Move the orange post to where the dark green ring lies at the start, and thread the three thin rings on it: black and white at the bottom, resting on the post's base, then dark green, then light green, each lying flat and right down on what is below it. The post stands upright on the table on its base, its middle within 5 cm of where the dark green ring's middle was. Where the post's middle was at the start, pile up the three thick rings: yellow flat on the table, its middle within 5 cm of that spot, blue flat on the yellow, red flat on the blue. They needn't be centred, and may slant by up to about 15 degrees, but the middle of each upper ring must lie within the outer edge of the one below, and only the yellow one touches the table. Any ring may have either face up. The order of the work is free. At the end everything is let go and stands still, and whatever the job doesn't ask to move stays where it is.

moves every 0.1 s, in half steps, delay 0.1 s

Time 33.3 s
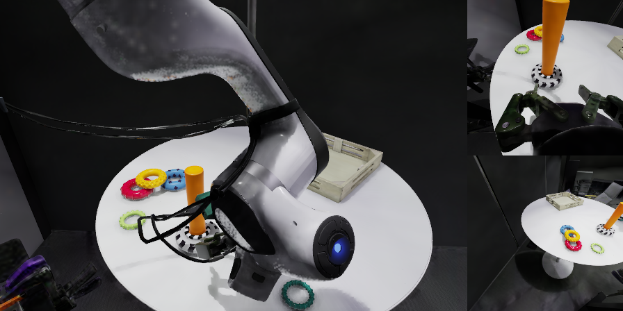C529 R496614372461559571587498549088e445484324

R557522454501500507500
R561526452501500507500
R571526441501500507500
R580526434502502508500
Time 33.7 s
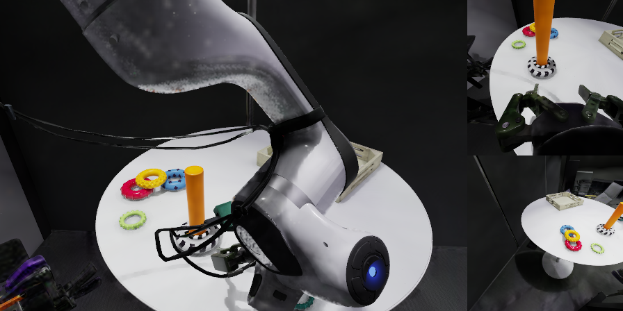C529 R504615365463559572589499547088e448487321

R583526429502502508500
R583528429502502508500
R581528428502502508500
R579528432501502507500
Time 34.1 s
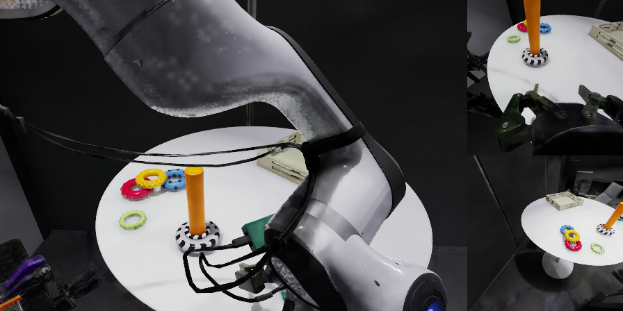C529 R516616355466558574591498542088e453493317

R574528436501500507500
R557528451501498507500
R547528457501498507500
R538528464501496507500
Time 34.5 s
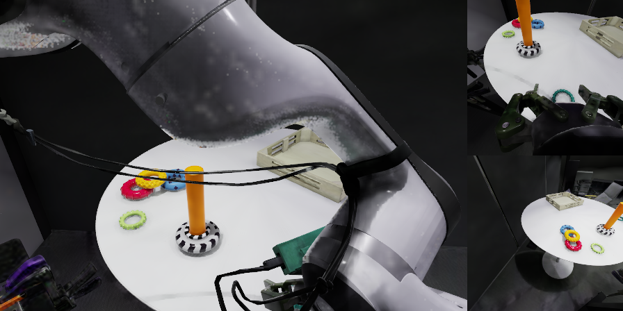C529 R526617348469558575592498539088e457499313

R533526466501496507500
R529524468501496507500
R524522470501496507500
R518522471501496507500
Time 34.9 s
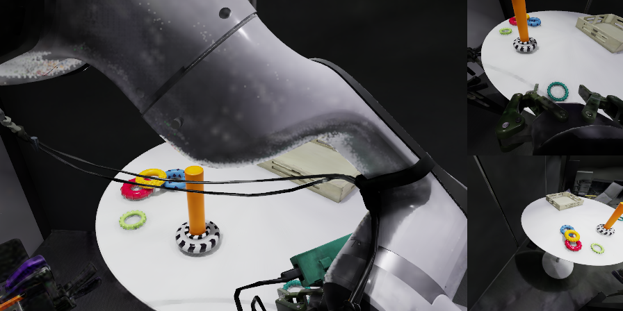C529 R531618344470558575592498538088e459503311

R515520474501496507500
R514520475501496507500
R511520476501496507500
R510520478501496507500
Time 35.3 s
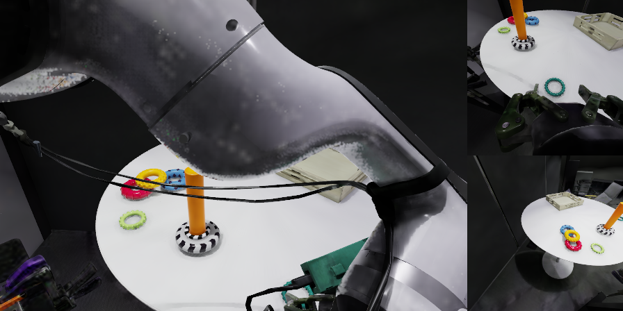C529 R534618342471558576593498537088e460506310

R503520481502494508500
R500520484502494508500
R496520486501494507500
R495520488502494505500
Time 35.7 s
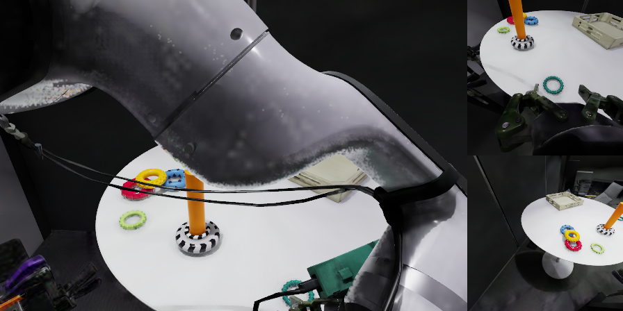C529 R535618341471558576593499537088e460507309

R495518488502494505500
R499516490502496505500
R503510495
R507502499
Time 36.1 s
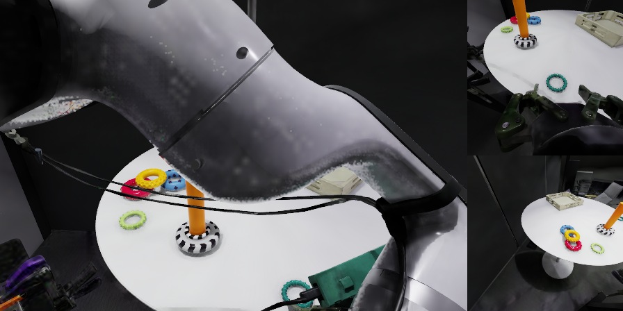C529 R533621340467557575592502539088e461510308

R507496504
R504494505
R500494504
R496496503
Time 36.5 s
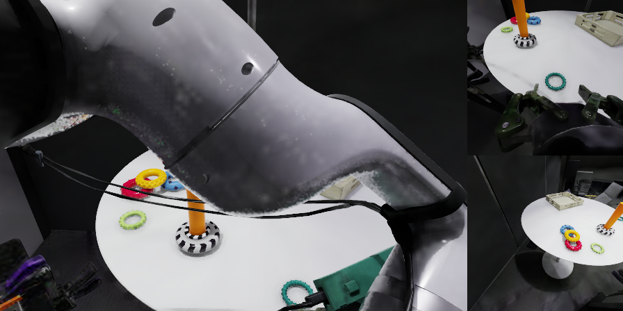C529 R535621340467557576592501539088e462512307

R496498500
R496498500
R496498500
R496498500
R496498500
R496498500
R496498500
R496498500
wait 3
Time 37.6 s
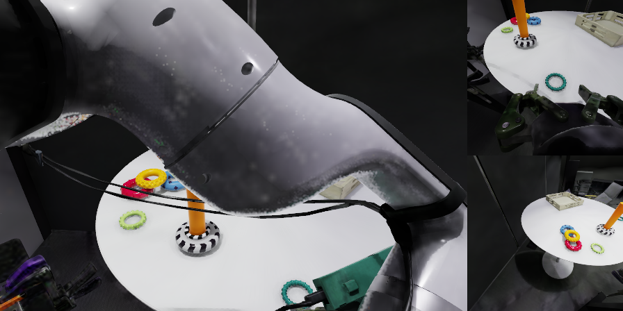C529 R534621340467556576592502539088e462511307

hold
hold
hold
R502504501
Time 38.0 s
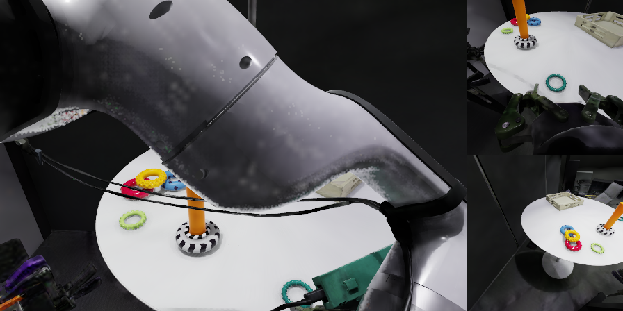C529 R534620340467556576592502539088e461511307

R496520520
R487534541
R482548561
R479556575
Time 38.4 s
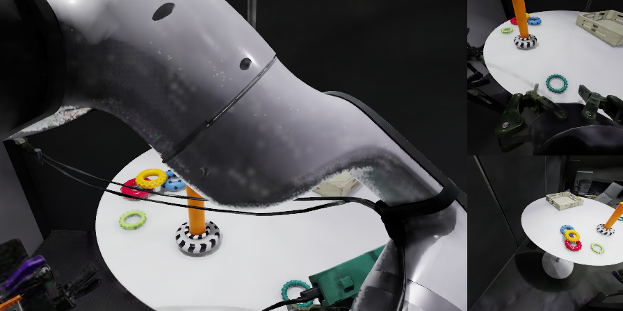C529 R532623343466557575592503540088e461511309

R487552561
R494546540
R505538516505504496500
R511532504505504496500
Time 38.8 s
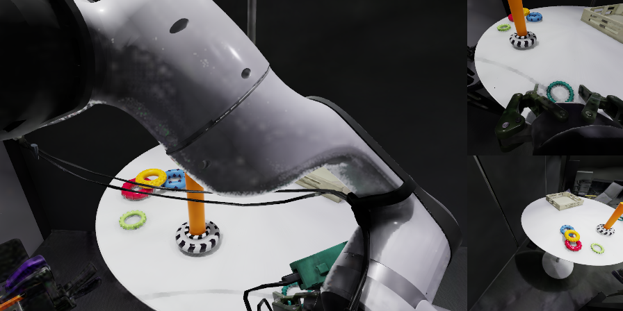C529 R528629351465558574591504541088e461511313

R516528500505504496500
R516528500505504496500
R517528502506504497494
R517528502506504497494
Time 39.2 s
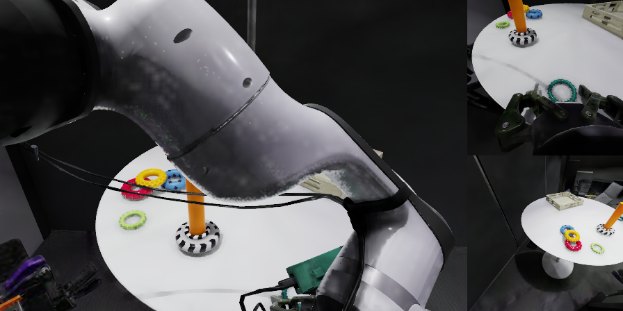C529 R528631351465558574591503540086e462512313

R519526503506504497488
R515530502504502497492
R515528502504502497460
R511528501503502499462
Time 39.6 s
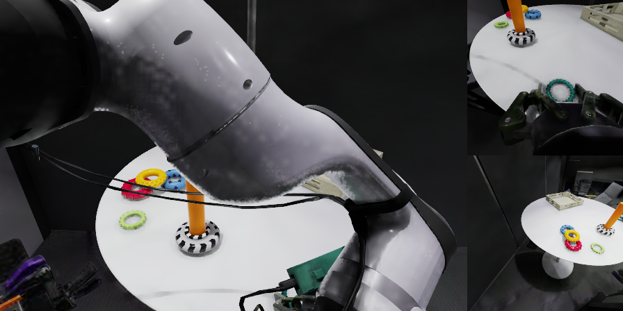C529 R529630351466558574592502540070e462512313

R509530500503502499460
R507530499503502499460
R507494499503502499460
R505458498503502499460
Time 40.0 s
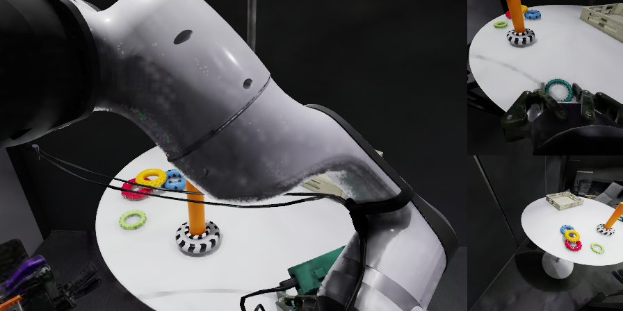C529 R529630351467558575592502540064e461511313

R494416506499500497490
R482378513496500495490
R456362530484496491490
R432360545475494488490
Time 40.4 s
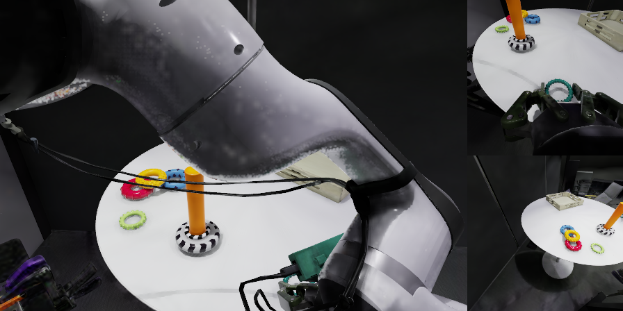C529 R529618353468559574591499541064e457502315

R414370556467492486490
R403380560464492482490
R398388560462494481490
R397392555463494480490
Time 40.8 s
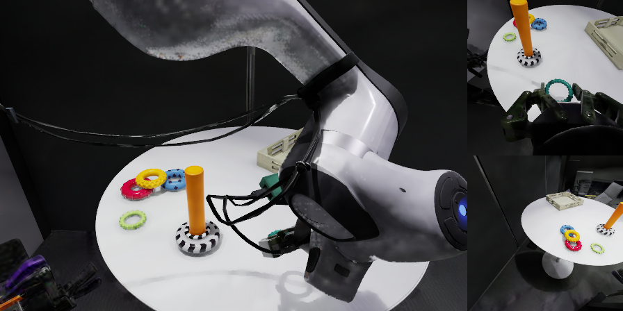C529 R520602361468571563589499546064e444483322

R398396553465496481490
R399400554465496481490
R400406557468496480490
R401410559468496480490
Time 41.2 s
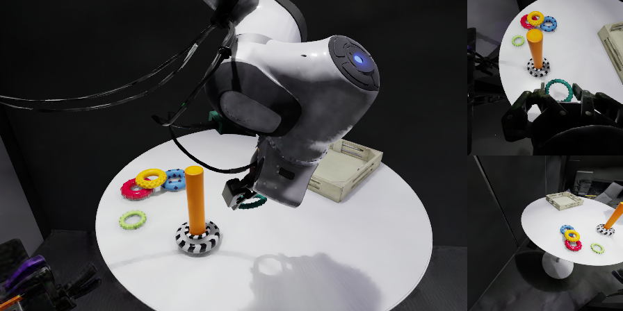C529 R503587373473586544586500551064e422465324

R410424555470496479490
R421438552474498481490
R436452545477498483490
R460466531484500487490
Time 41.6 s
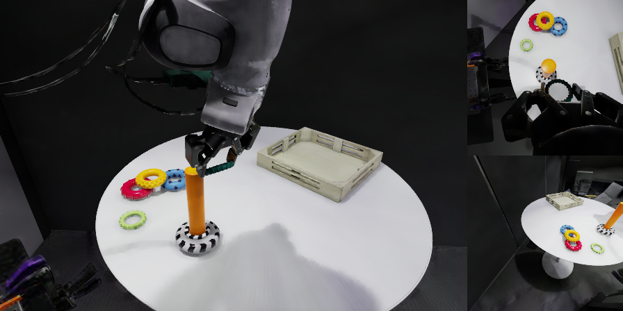C529 R488577382480593529583501555064e407457321

R472482526490502492490
R481492522496504495490
R487498523497506496490
R490498522497506496490
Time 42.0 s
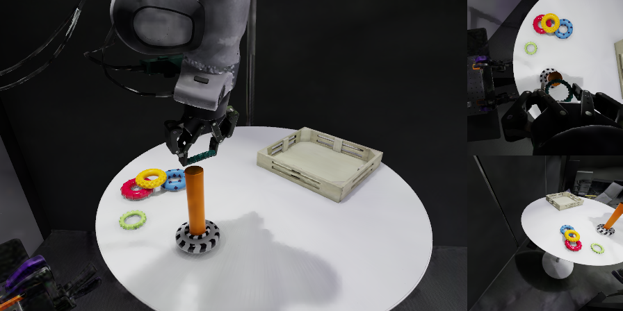C529 R482576385481595526583501556064e401455319

R495496522497504496490
R497494521
R500492521
R501492519
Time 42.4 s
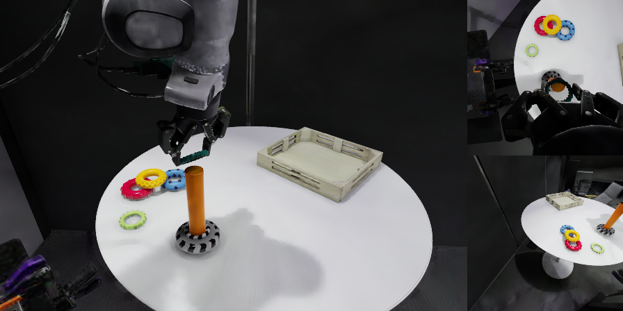C529 R478577388482595524583502556064e400455319

R501492519
R504490518
R507490516
R512490511
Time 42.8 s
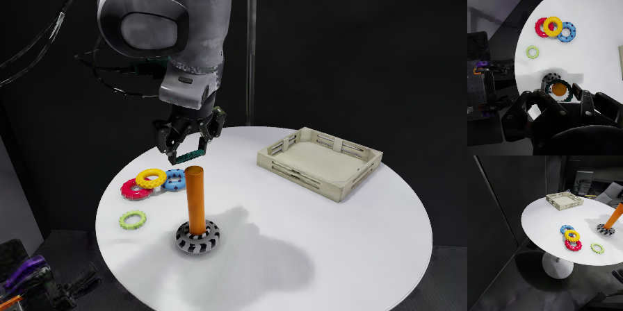C529 R476577389482595524583502556064e400455319

R515490510
R516488509
R516488509
R516490509
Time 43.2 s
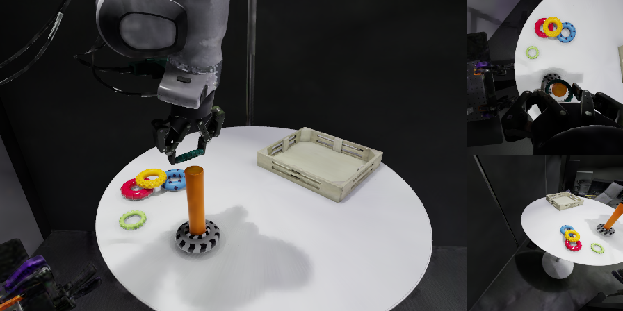C529 R476577390483595525583501555064e399455319

R512492507
R511494506
R507498504
R505500503
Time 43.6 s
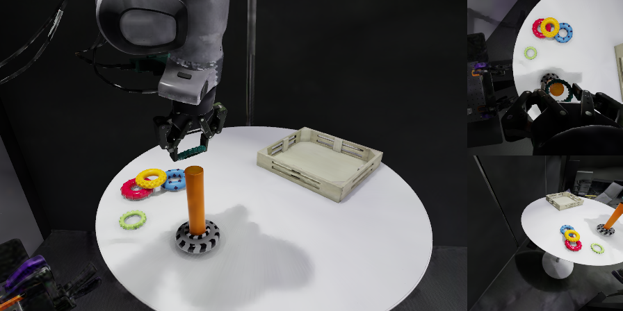C529 R478576391484595525584500554064e399455319

R502504501
R502504501
R501506498
R501506498
R501504498
hold
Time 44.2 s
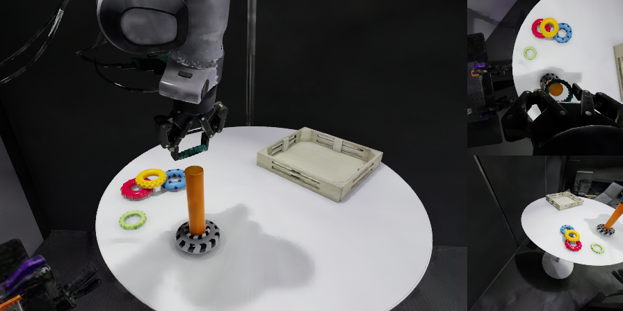C529 R478576391484595525584500554064e399455319

hold
hold
hold
hold
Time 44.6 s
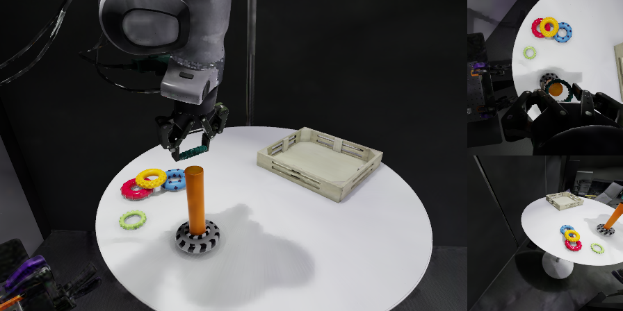C529 R478576391484596525584500554064e400455319

R496520507
R491540516
R493554517
R497560514
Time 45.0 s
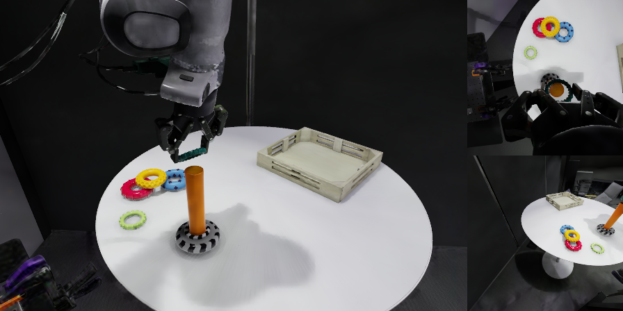C529 R477579391482596523584502555064e401456321

R501552510
R503540506505500496490
R509524500508500498490
R510512494510500499490
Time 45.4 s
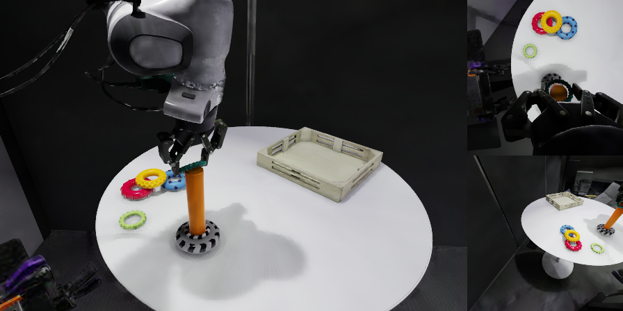C529 R477586391482596522584503555064e404457324

R512504491520500504490
R514500487528502511490
R511498488538502519490
R509498489542500523490
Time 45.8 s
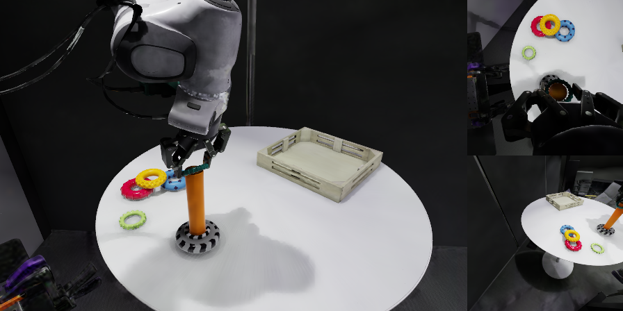C529 R478586390477592532584502554064e406458324

R506496497547500526490
R508498502547500526490
R508502507549500527490
R509506509547500526490
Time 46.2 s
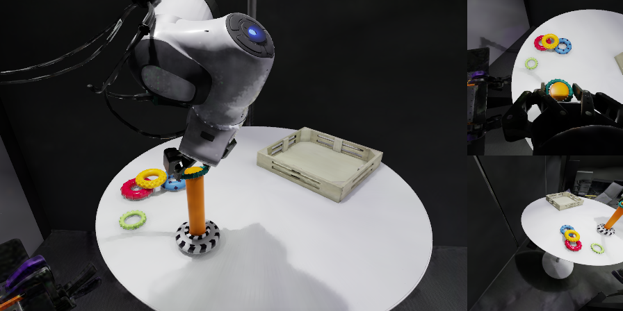C529 R478585388464578551584503554064e412460324

R508512511546500525490
R509516512544500524490
R508528514532502516490
R509540512519502506490
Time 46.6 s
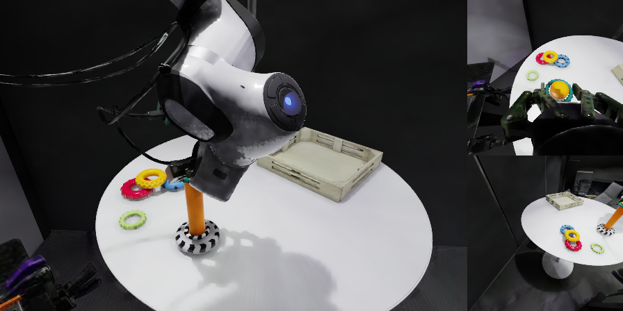C529 R477586389454560566583503555064e421464325

R512554516511502501490
R512562520
R511576517
R509590512
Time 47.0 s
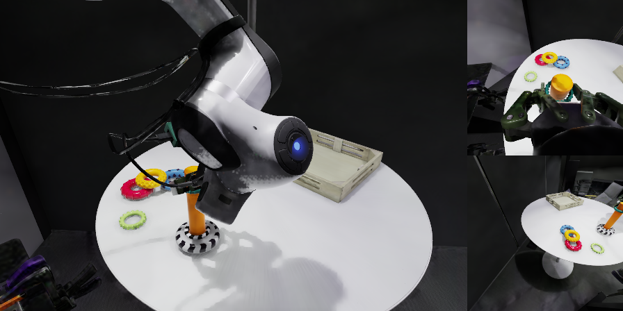C529 R478594390453557568583503556064e428470328

R510600508
R511600504500504496490
R511584504500504496490
R512570502501504494490
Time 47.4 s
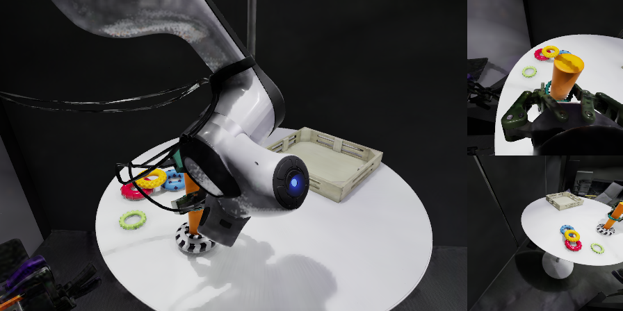C529 R477607390452556568583504556064e434476332

R512558502499504493490
R513550501499506493490
R512542502499506493490
R511536501499504493490
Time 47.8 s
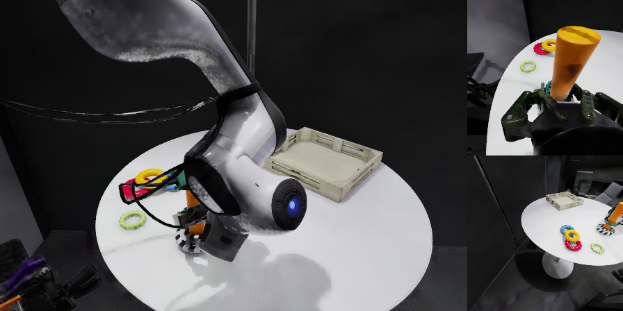C529 R477613390452556568583503556064e438480334

R511532501499504493490
R509532500499504493490
R509530500499506493490
R510530499501506494490
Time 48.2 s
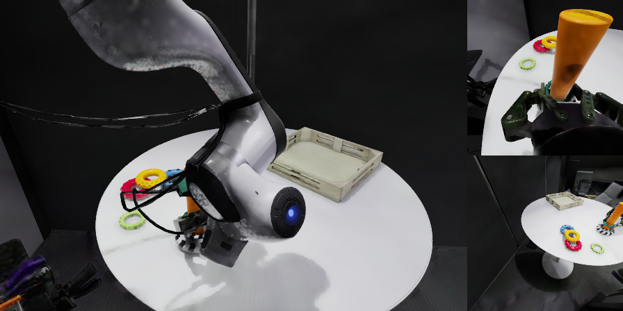C529 R477616390452556568582503556064e439482335

R508528498501506494490
R508524498498504495524
R510518499498504495524
R511514501498504495524
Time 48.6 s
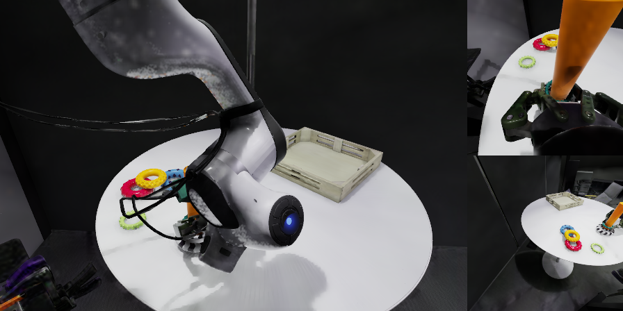C529 R476619390452555568583503556071e440483335

R512512500499504493516
R510510499499504493507
R508510498498504495500
R505510498498504495500
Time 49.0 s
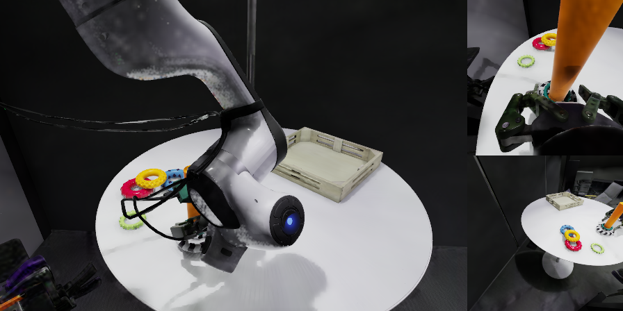C529 R478619390453556568583502556088e440484335

R501508498
R498504499
R495502497
R495498497
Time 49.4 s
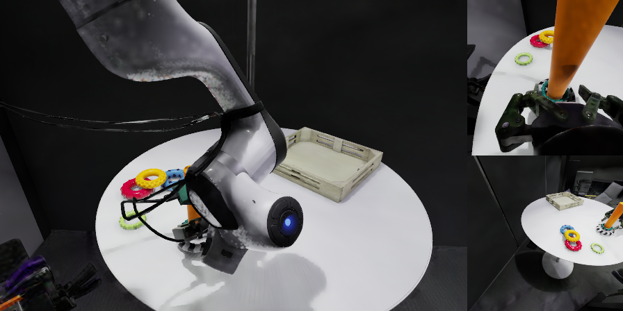C529 R478620390455557568584501555088e441484335

R496498498
R496496498
R498496499
R498494499
R500494500
R500494500
R500494500
R500494500
R498496499
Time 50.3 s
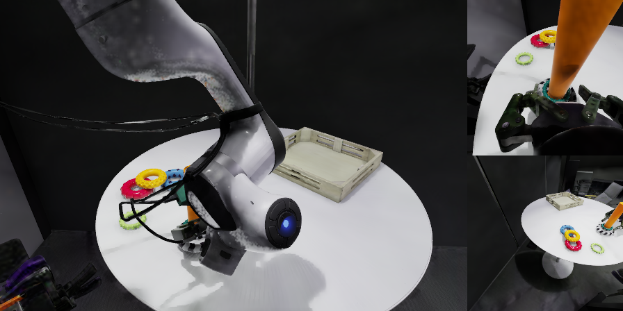C529 R478620390455557569584501555088e440484335

hold
hold
hold
hold
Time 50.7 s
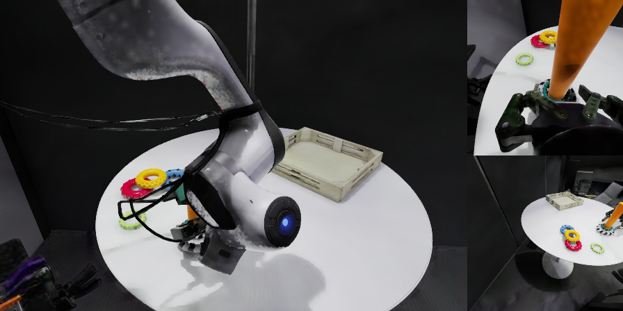C529 R478620390455557569584501555088e439483335

hold
R503468495498500499492
R505436491496500498492
R505402487493500496487
R502378485487500495492
R495388488476500489491
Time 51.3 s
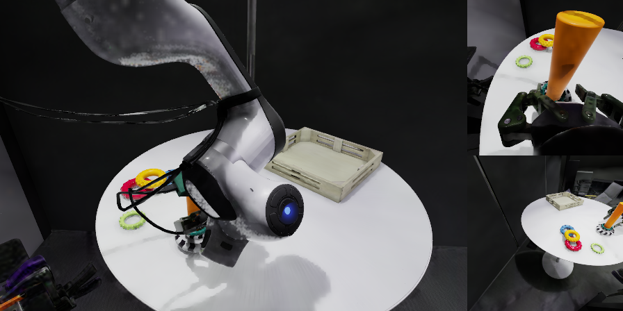C529 R480613390456558569584499554074e436479334

R489408491466498483500
R484432496460498478494
R480446498456498476500
R482452499456500476493
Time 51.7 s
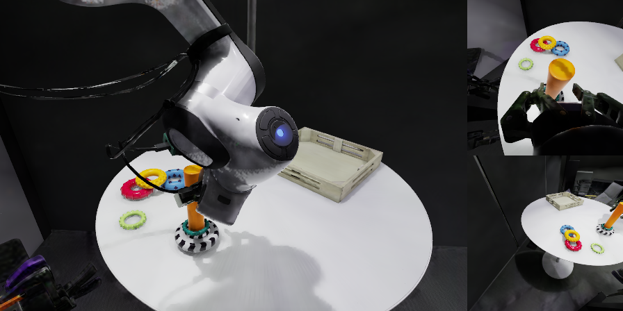C529 R480599390464574557584499555064e422467330

R486452497456500476500
R489464494470502484460
R493478492482502492460
R498492487490502497460
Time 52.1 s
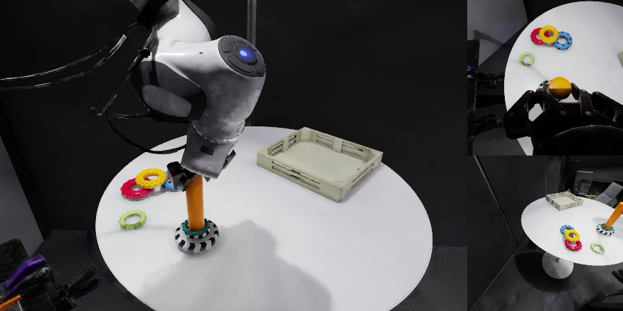C529 R478592391472585545584499555047e412461328

R502502483493502501460
R505506487495500502461
R505506491495500502461
R504506493495500502461
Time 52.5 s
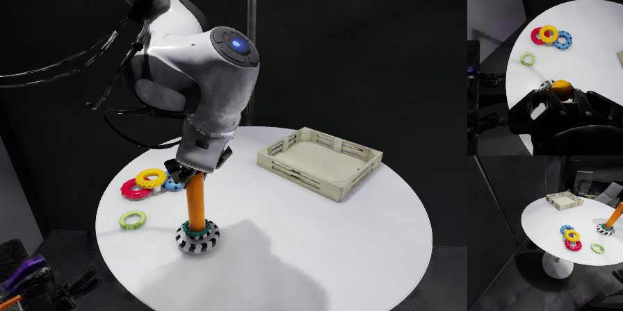C529 R478592390473586544584499554039e410460327

R503506495
R501476498
R500446500
R499446502
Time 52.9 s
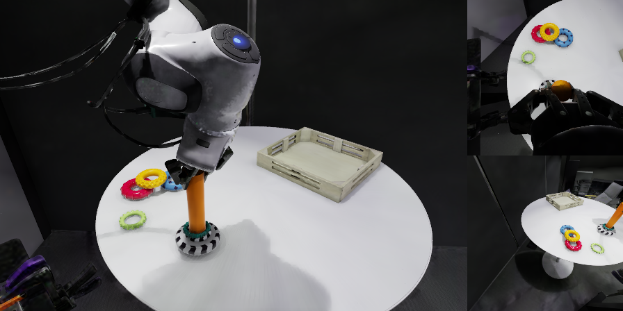C529 R478592388473587541584501554039e410459326

R500448509
R498458512506498501490
R496472511505498503490
R494480511
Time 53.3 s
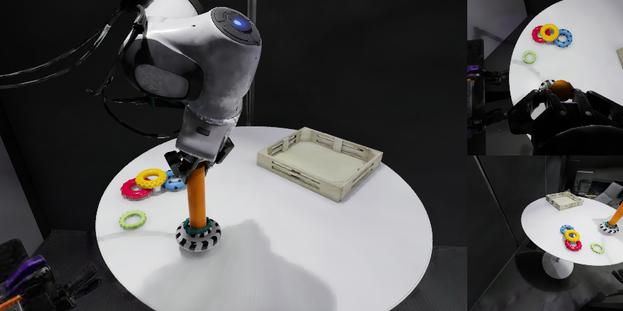C529 R479587388473587541584501554039e408458325

R494482511
R499482511
R501484510
R503488506
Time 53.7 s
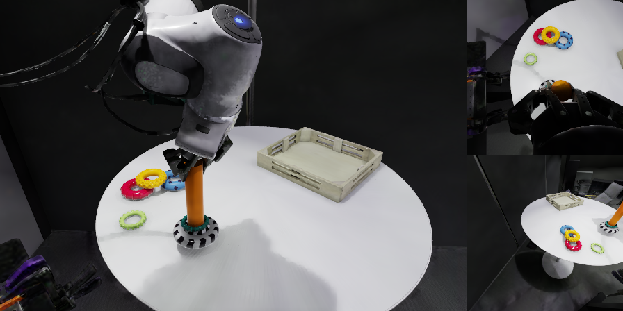C529 R478586389472587541584501555039e408458324

R503494504
hold
hold
hold
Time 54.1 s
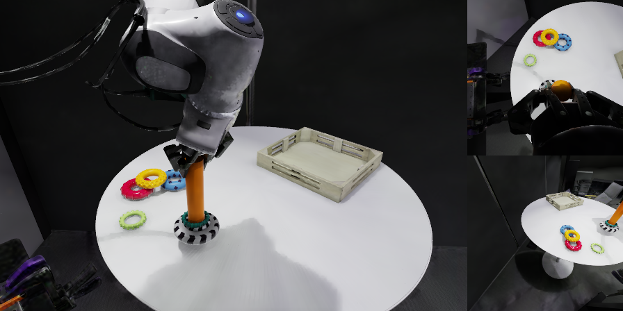C529 R478585389472586542584501554039e407458324

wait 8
R500504500
R500504500
hold
hold
hold
hold
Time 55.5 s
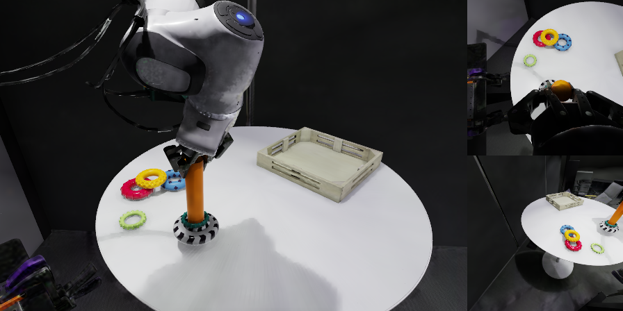C529 R478585389472586542584501554039e408458324

hold
R526500482
R551500466
R569500454
R581500444
R587502441
R587504441
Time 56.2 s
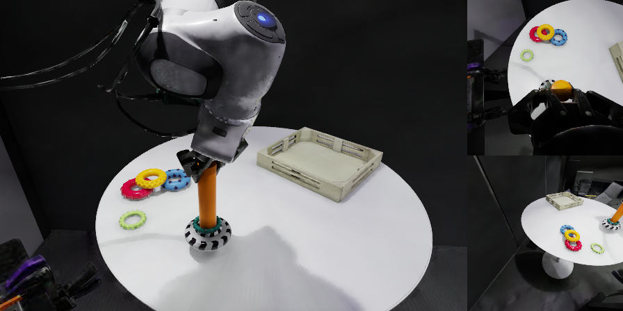C529 R488584382473586544585500552039e412460324

R570504452496494498490
R570506452496494500490
R571506450496494500490
R578504445496494500490
